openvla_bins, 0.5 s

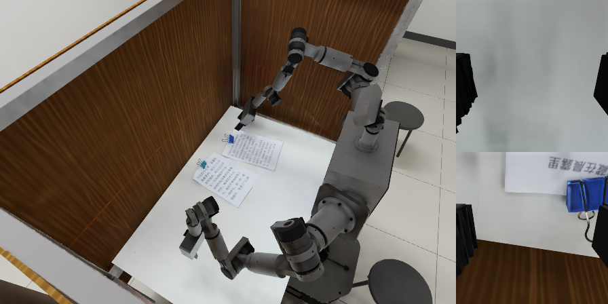R 63 -165 1517, -43 46 77, -21 78 -59, 72. L -111 365 1043, -1 58 81, 47 -72 52, 72. Camera 1207, 0 -60 -80

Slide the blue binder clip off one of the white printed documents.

128 128 128 128 128 128 255 117 57 180 147 130 172 255
